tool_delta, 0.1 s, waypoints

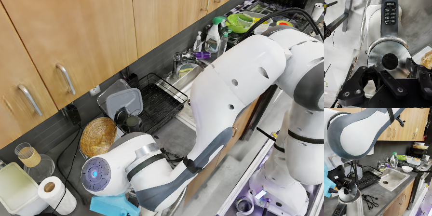R -93 763 328, 12 93 36, -95 1 31, 61. Camera 1052, 0 76 65, 100 0 0

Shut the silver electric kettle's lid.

R486494516498499497499
